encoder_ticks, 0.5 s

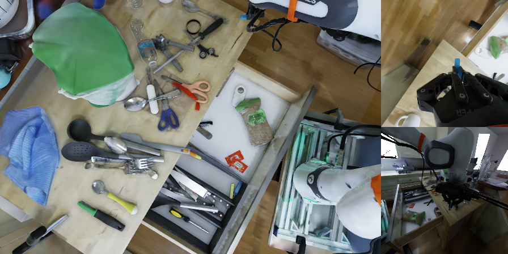R joints -42 21 -8 -100 3 121 -73, 422 -490 90, 0 0 -100, -36 93 0, 11. Camera 497 25 754, 3 -12 -99, -97 -26 0
1572,2283,1954,907,2080,3422,1222,11

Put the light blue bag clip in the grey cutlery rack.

1574,2276,1954,900,2079,3425,1223,0
